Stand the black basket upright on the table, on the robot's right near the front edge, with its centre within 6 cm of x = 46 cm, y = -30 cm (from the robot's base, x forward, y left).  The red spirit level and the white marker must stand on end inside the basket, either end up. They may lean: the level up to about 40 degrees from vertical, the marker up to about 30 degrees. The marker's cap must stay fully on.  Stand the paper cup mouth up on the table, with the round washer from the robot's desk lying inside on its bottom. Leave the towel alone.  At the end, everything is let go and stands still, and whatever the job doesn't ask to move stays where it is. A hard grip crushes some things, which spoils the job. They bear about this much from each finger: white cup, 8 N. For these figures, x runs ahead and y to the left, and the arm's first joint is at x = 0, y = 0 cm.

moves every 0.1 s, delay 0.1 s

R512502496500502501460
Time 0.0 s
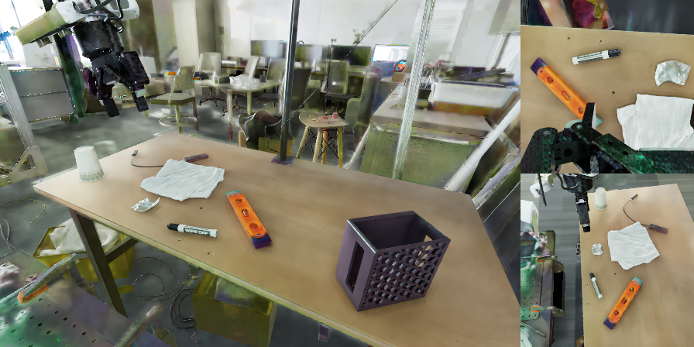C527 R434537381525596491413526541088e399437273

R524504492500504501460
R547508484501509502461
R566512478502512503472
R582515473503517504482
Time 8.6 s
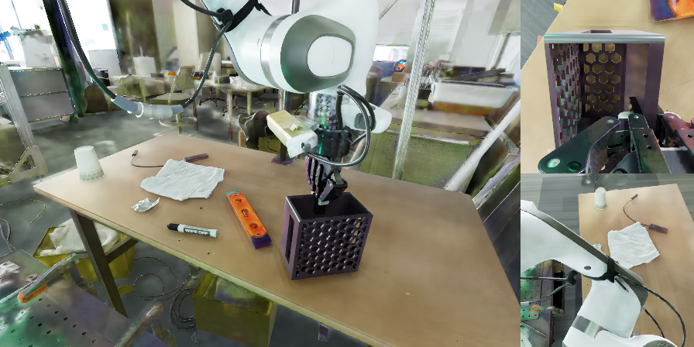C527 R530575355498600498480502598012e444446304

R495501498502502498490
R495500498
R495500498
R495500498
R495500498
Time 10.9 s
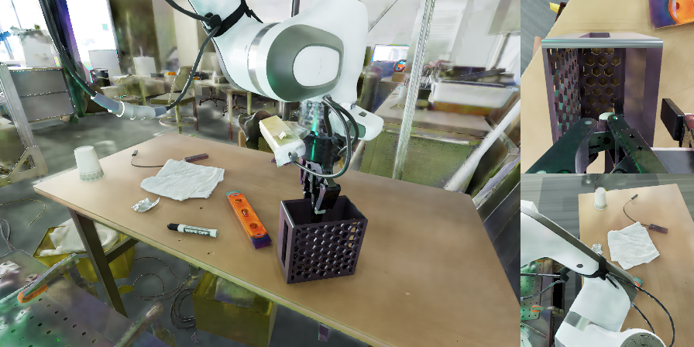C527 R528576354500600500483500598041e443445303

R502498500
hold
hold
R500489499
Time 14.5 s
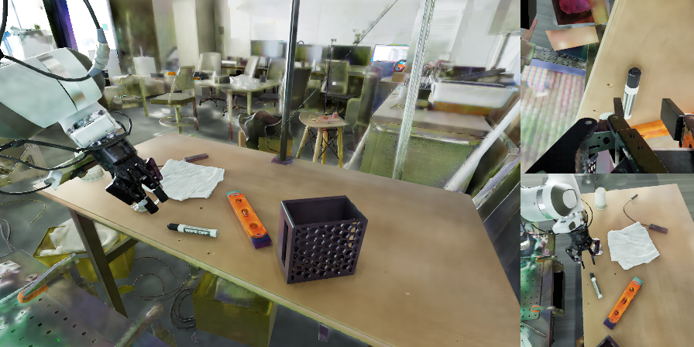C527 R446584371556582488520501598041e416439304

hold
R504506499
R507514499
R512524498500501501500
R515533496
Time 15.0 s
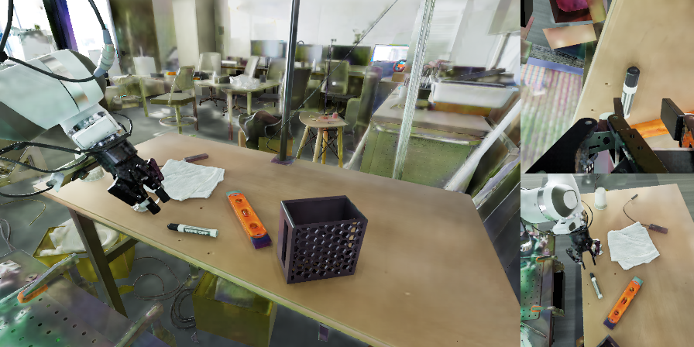C527 R447585371558581489519500598041e418439306

R515536496500503503500
R514535498499503503500
R511530499499503502500
R509524500
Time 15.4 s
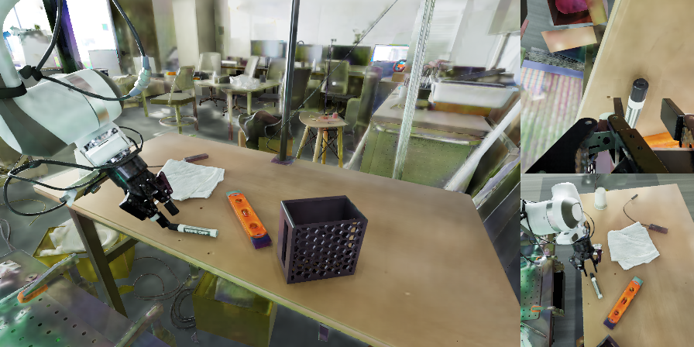C527 R452594370556582488520500598041e427443311

R506515500
R505508500
R504503499
R505500498
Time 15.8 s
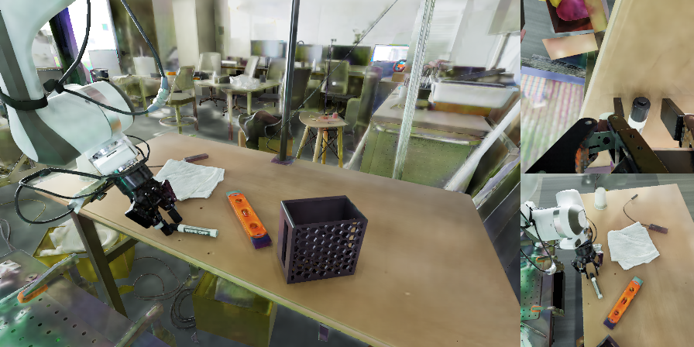C527 R452599370554583488522500598041e432446315

R505499497
R505499497
R504499498
R502500499
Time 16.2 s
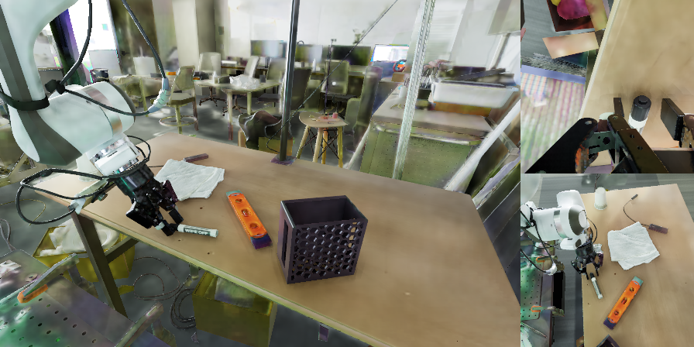C527 R453599370555583487522500598041e433446315

hold
hold
hold
hold
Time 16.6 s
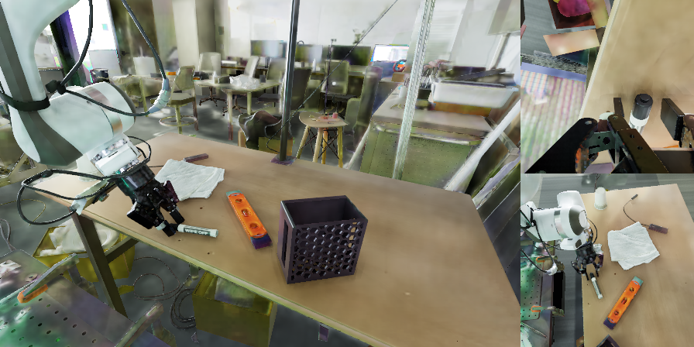C527 R454599370556582487522501598041e433446316

hold
hold
hold
R500500500500500501460
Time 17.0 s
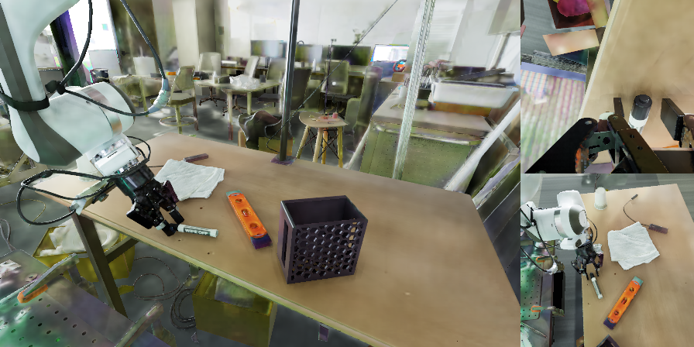C527 R453599370556582487522501598041e433446316

R500499500500500501460
R500500500500500501463
R500500500500500501474
R500500499500500501484
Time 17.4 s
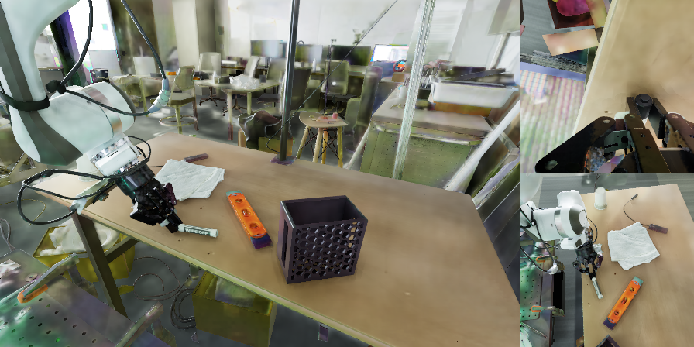C527 R454599370556582487522501598017e432446316

R499500499500500501484
R499500499500500501484
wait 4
R500488499500498502490
R501475500501496503490
R510457502501486510490
R520441503502476514490
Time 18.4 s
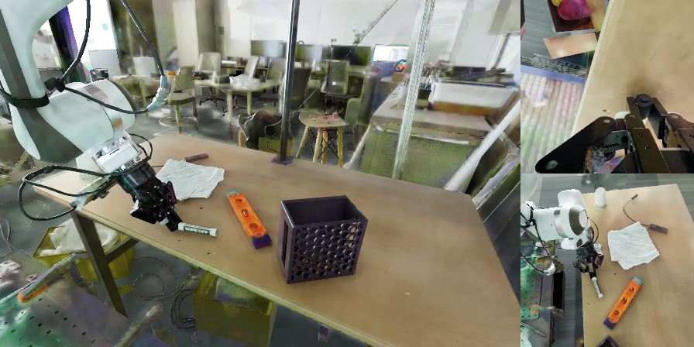C527 R453597371552584488520501598017e431445313

R532432500501467518490
R540428496500461519490e427476429
R540431493498456522490e443483436
R540432494496451526490e462489443
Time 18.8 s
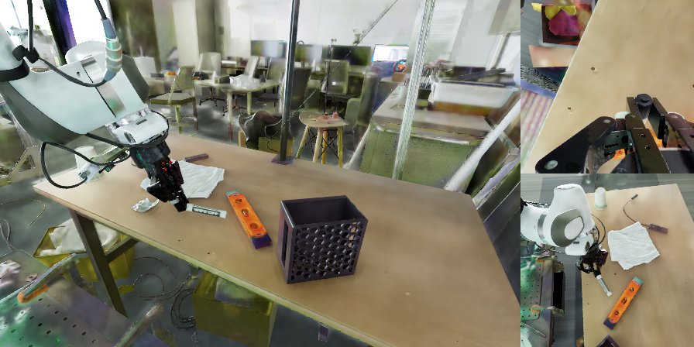C527 R459585373537593497498503600017e419438300

R540432495492446530490e480492452
R540430495490440534490e495495463
R540429493485435538490e508497477
R539427491480431541490e520500492
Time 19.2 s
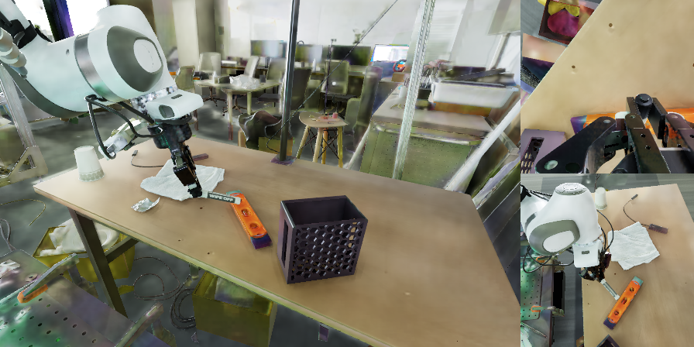C527 R469574372526597499475507596017e413436292

R538426489475427543490e530503508
R536426488471425545490e539507523
R536427485466425544490e544510536
R538431483463427541490e549514548
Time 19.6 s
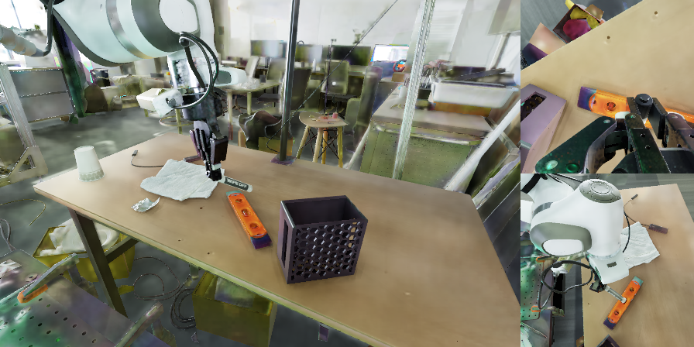C527 R479562368509599489439515578017e416436290

R543437479460431535490e549517555
R547445476458437528490e545519556
R556454470458445517490
R560464467461453508490
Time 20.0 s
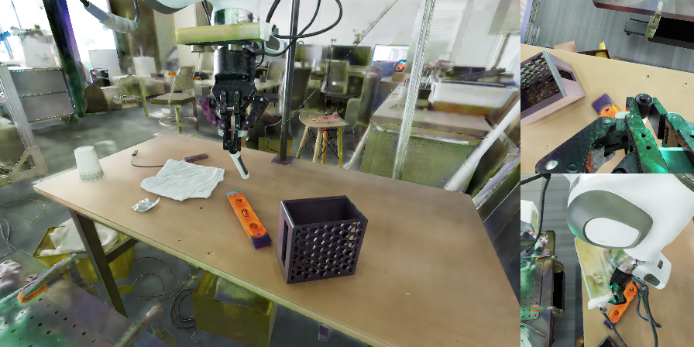C527 R490543360500591458403509521017e424438297

R561475463471468503490
R562481459480480501490
R557488461488490501490
R553493464492496501490
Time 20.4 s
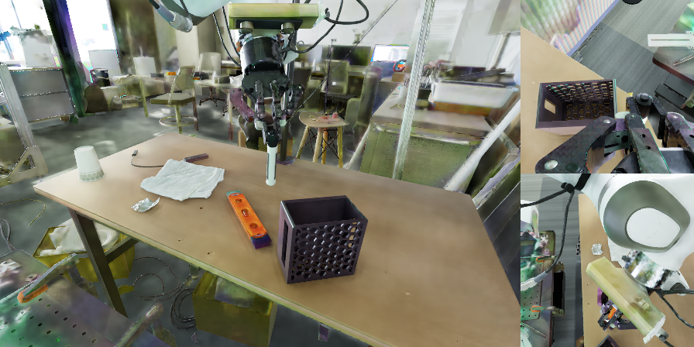C527 R509537349515577438401506485017e430441303

R544499474495498500490
R537504484497498499490
R524505494497498499490
R514503499497498499490
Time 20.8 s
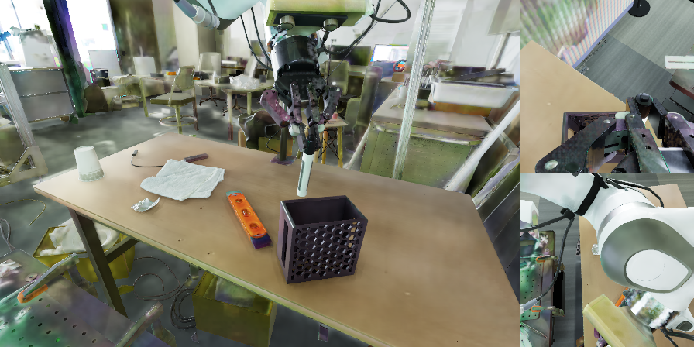C527 R521536340515576436402505483017e433441303

R508501502497499499490
R506499503
R505499502
R505499502
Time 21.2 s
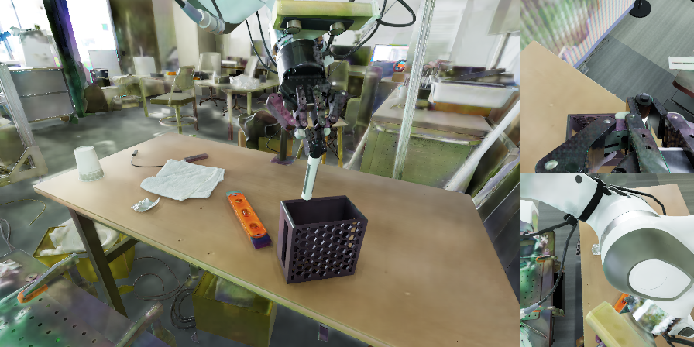C527 R522537340515576436402505483017e434442304

R503499501
R502499501
hold
R498498500
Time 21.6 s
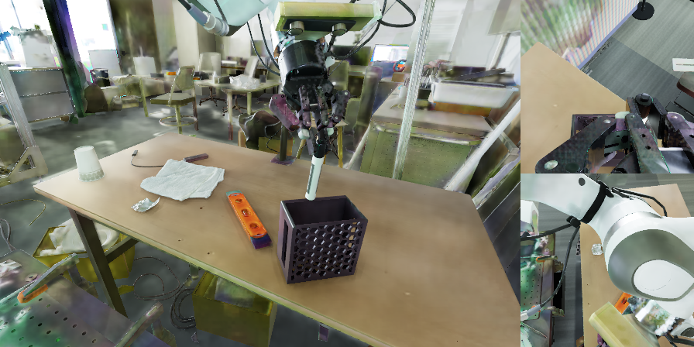C527 R524537340516575435402506482016e435442305

R497498499
R497498498
R498498499
R499499499
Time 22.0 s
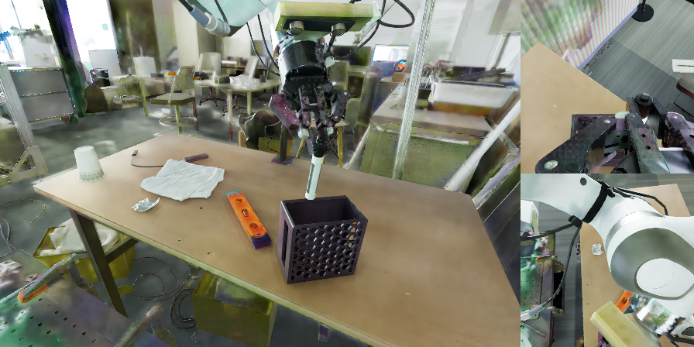C527 R524537341516574435402505482016e435443305

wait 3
R499512500
R499523500
R499544500
R499563500
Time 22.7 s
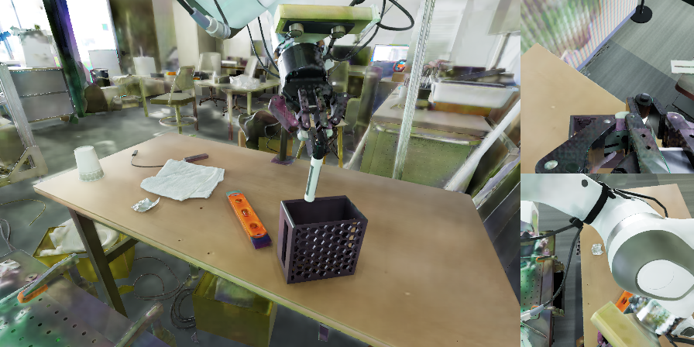C527 R523539340515573434402504482016e436443306

R500573500
R501575499
R502566498
R503556498
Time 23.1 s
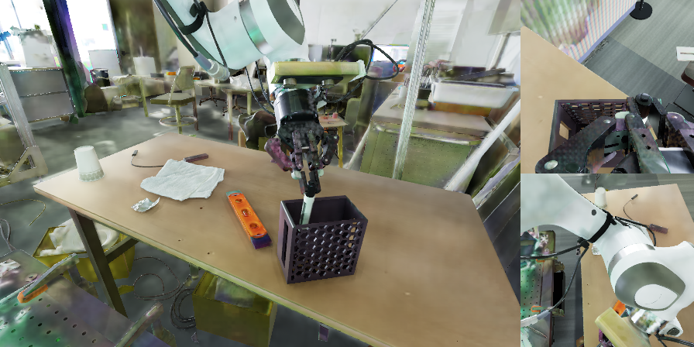C527 R522558341515573433402504482016e440447311

R503543499503500498490
R503533499503500498490
R503521499503500498490
R502513498503500499490
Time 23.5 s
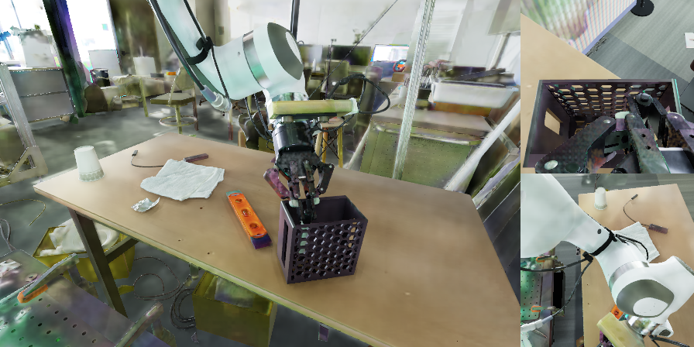C527 R523570341516572433402504481016e444451315

R502508498504500499490
R502506498504500499490
R502505498504500499490
R502505497503500499490
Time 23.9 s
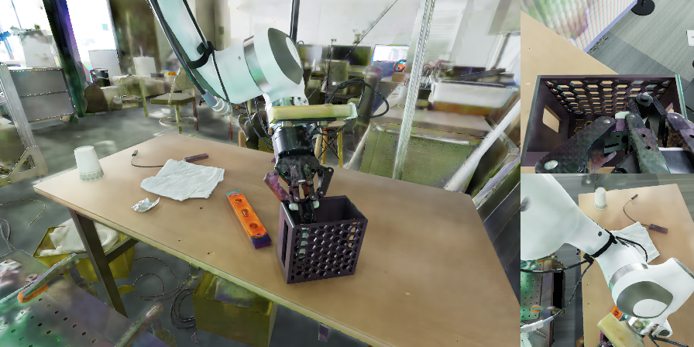C527 R523571341516572433402504481016e445451316

R501504497
R499502497
R499501498
R498501498
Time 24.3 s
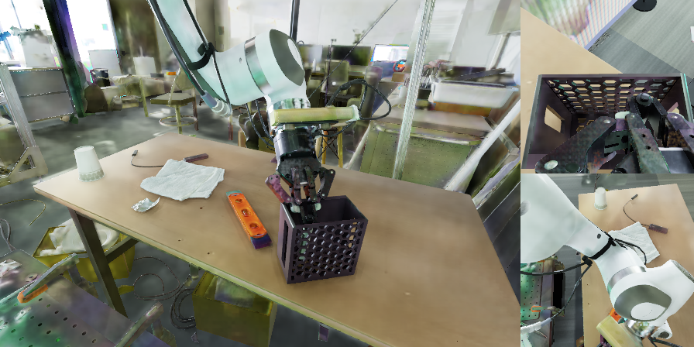C527 R524572341516574434402505481016e445451316

R498501498
R498501498
R498501498
hold
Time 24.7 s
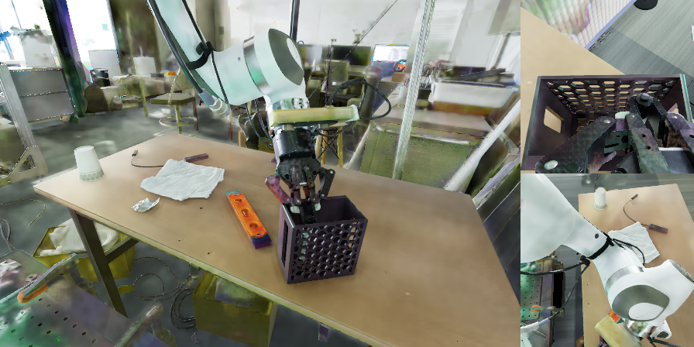C527 R523572340517574435402505481016e445451315

hold
hold
hold
R500501500500500500514
R500501500500500500510
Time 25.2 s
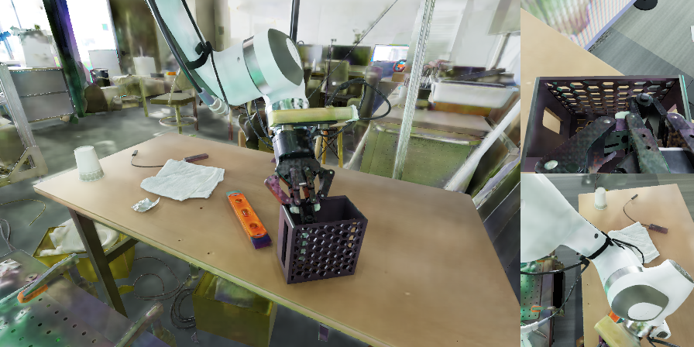C527 R523572340517574435402505481016e445450315

R500501500500500500510
hold
hold
hold
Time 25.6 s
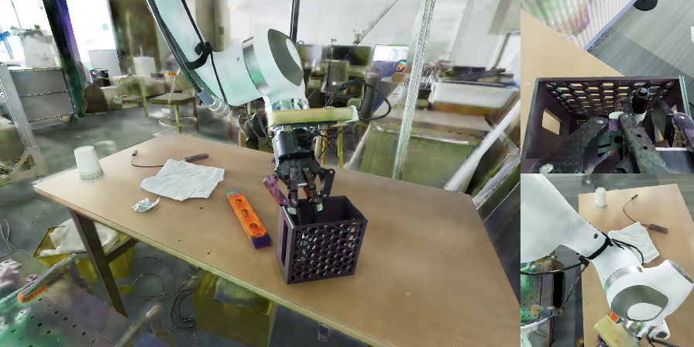C527 R523572340517574435402505481026e445450315

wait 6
R500500502
R498490510
R497479517
R487470537500499500500
R478461553500498501500
R462472569499495503500
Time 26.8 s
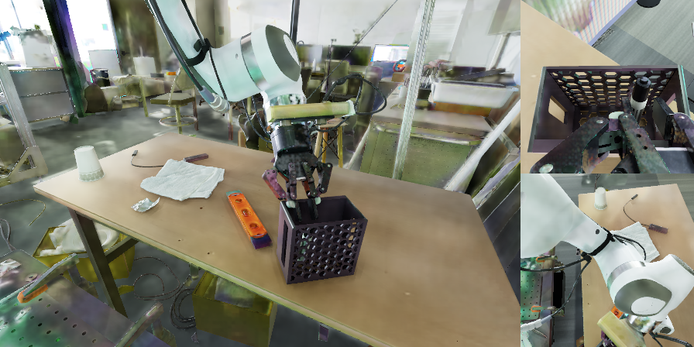C527 R522570345518575436402506479026e444450316

R450487579499493504500
R444506581498491505500
R442520581497490505500
R447529576496492505500
